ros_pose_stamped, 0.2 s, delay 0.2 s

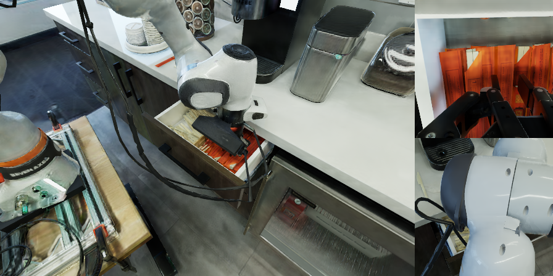R 482 -240 -94, 0 0 -100, -18 98 0, 28. Camera 190 -531 451, 38 53 -76, 80 -60 -2
pose: {position: {x: 0.4819, y: -0.2402, z: -0.0942}, orientation: {x: -0.092, y: 0.996, z: 0.001, w: 0.001}}
gripper: {position: 0.0283}

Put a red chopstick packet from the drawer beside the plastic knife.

pose: {position: {x: 0.4828, y: -0.2412, z: -0.1092}, orientation: {x: -0.092, y: 0.996, z: 0.001, w: 0.001}}
gripper: {position: 0.0289}
